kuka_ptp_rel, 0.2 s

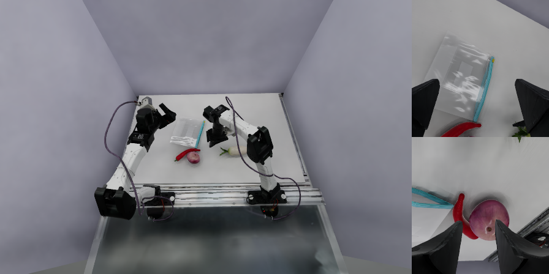R joints 39 123 111 -80 -6 112, 293 -3 106, -11 4 -99, -95 -30 10, 38. L joints -9 67 58 -14 2 -34, 374 226 264, 91 -17 -39, 7 -85 53, 89. Camera -152 13 951, 50 1 -87, -1 -100 -2

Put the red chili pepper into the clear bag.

R: PTP_REL {A1 1.51, A2 2.34, A3 2.84, A4 0.58, A5 -0.63, A6 -0.33}
R: GRIP(37.9)
